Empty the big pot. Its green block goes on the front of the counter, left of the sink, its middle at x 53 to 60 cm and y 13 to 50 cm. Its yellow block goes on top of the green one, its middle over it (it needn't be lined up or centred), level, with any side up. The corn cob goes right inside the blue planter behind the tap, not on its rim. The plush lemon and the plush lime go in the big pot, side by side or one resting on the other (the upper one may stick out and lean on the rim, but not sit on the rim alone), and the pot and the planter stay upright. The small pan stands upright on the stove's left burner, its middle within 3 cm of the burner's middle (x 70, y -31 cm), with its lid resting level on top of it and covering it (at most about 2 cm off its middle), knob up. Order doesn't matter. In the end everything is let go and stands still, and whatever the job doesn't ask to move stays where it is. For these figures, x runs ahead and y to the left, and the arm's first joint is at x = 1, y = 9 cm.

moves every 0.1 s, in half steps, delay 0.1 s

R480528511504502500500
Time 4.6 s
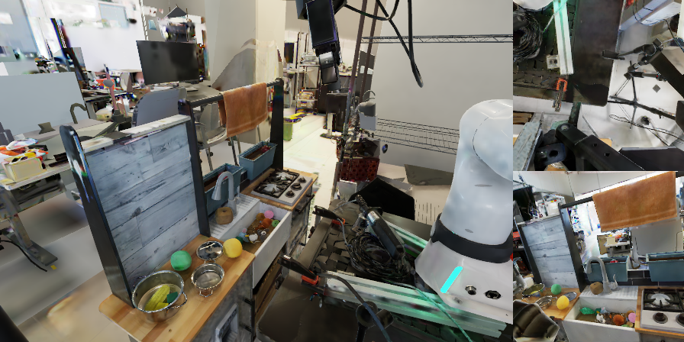C527 R531521354518593468465476409085e634462348

R461556520510504502500
R433588530514506504500
R413612537516508503500
R400626542516510503500
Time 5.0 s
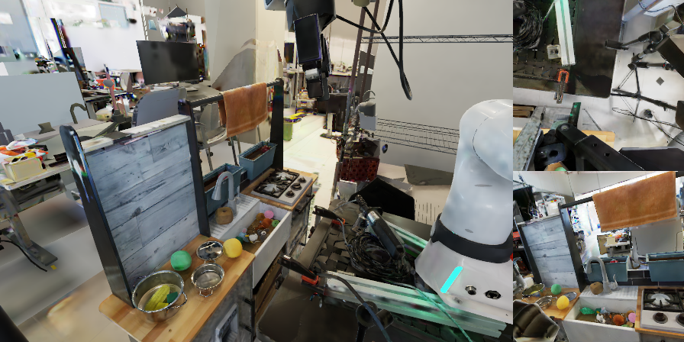C527 R525528356515595471464478409085e631461349

R390634545516510503500
R385634545516510503500
R381632545516510503500
R375628545516510503500
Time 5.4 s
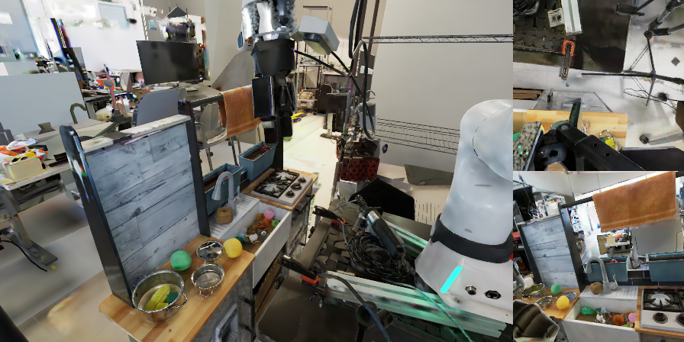C527 R510548362511597477461483410085e618459353

R368624544516510504500
R366624543516510504500
R365624543513512505500
R364628538513512505500
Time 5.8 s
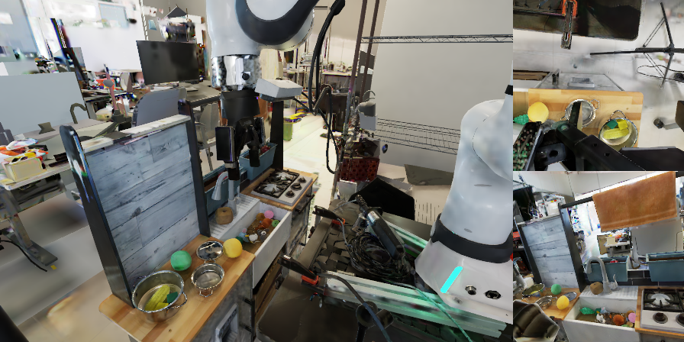C527 R493567368507599485457489410085e600460359

R363630535513510505500
R364632540515510506500
R362634544517512507500
R360636543517512507500
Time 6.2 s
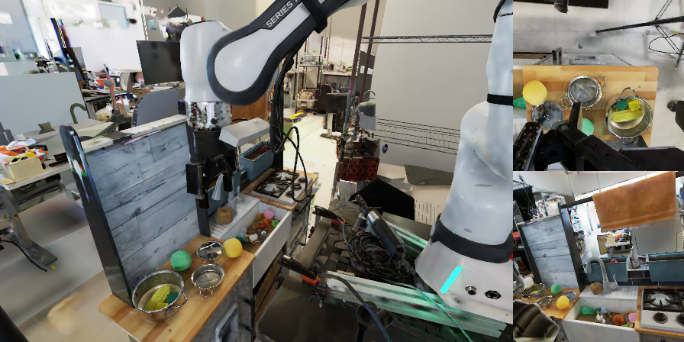C527 R477587374502600491453493412085e580466366

R360636543517512507500
R368626540515510506500
R376616536515510506500
R406586527509508504500
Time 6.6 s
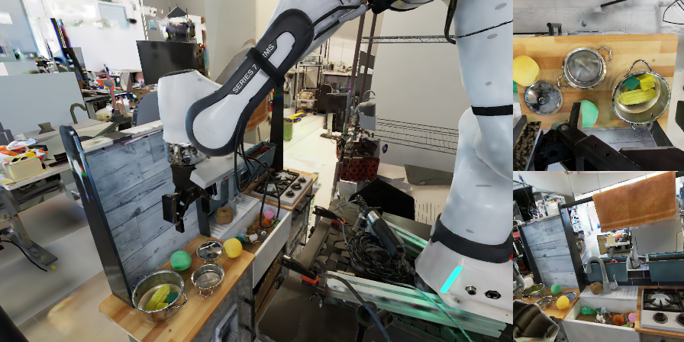C527 R461606379499600498449498414085e563477371

R431560519506506502500
R454530511
R467508510
R476498510
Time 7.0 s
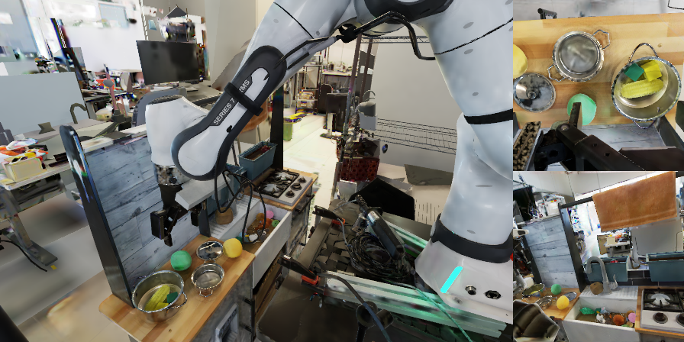C527 R453616381498600499447498415085e553486373

R482496507
R484496506
R490500504
R493502501
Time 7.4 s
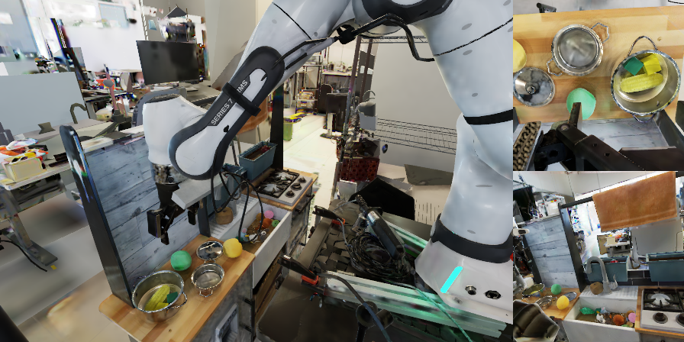C527 R451615382497600501447499415085e553486373

R497504501
hold
hold
R504498502
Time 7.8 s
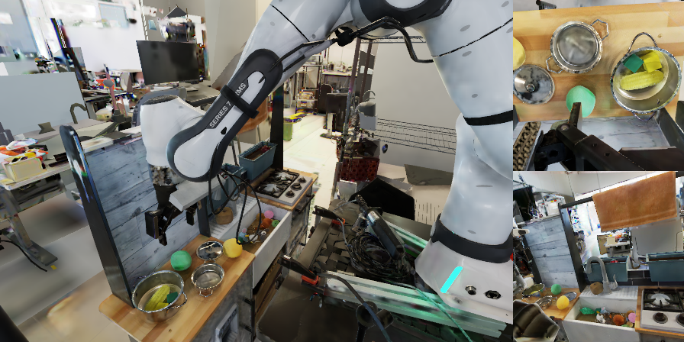C527 R450616382497600502446500416085e552487373

R504498502
R504498500
R503498499
hold
hold
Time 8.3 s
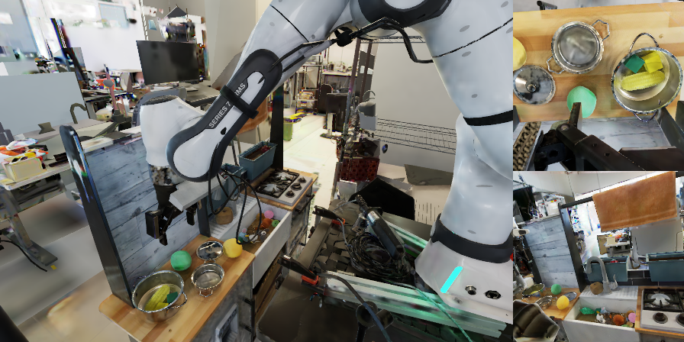C527 R450616382497600502446500416085e552487373

hold
R493516497499486497460
R485534494495472496460
R476560485493454495460
R469584480490440493468
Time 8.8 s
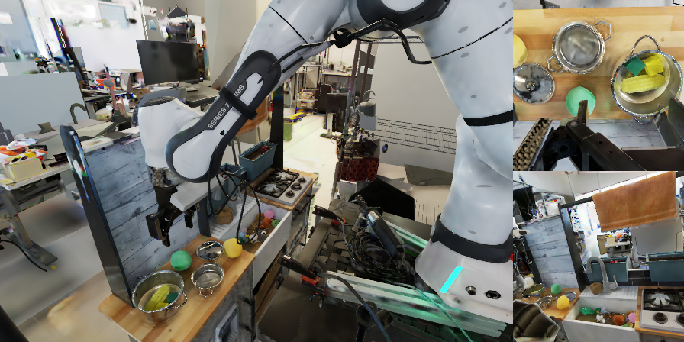C527 R450618382499600502452501412070e551489373

R466602477488430493477
R462610477488424493486
R458612476488422493495
R456610475486420492500
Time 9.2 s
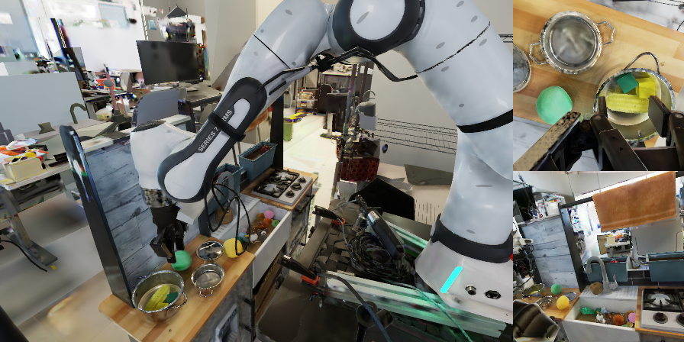C527 R448631378504600499484499401042e544499376

R456600477487426495500
R455590479487434495500
R466566483490450498500
R473546486492462499500
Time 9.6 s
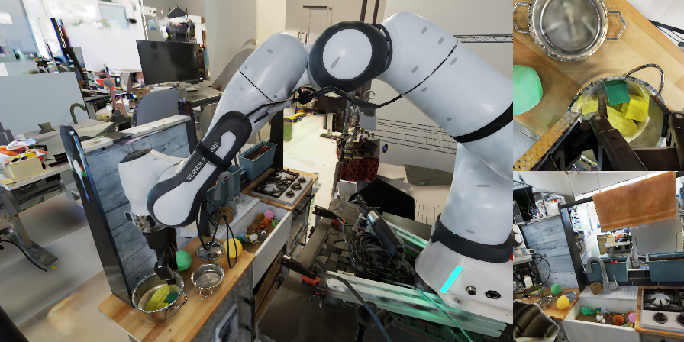C527 R445645375510599497518495402042e538513377

R480526491495476502500
R483510493495484502500
R487502495495490502500
R489500495495492502500
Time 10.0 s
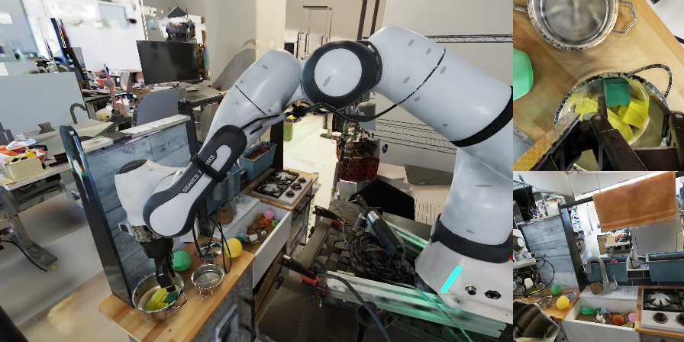C527 R443650374511599497529494404042e536519378

R490500493495494502500
R492502494495494502500
R494502493
R497502497
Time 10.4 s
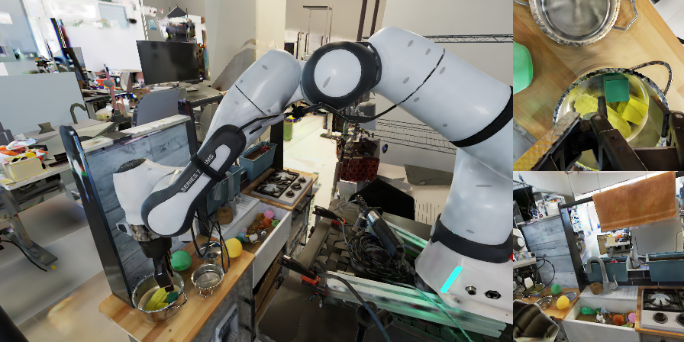C527 R442649374511599497531493405042e536519378

hold
hold
hold
hold
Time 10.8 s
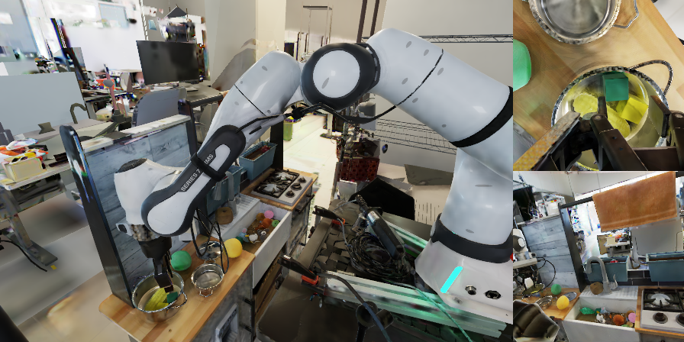C527 R442650374511599495532492406042e536520378

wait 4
R494524504504498502500
R487546510506494502500
R487562510506494502500
R487570510506496502500
R494558504504498502500
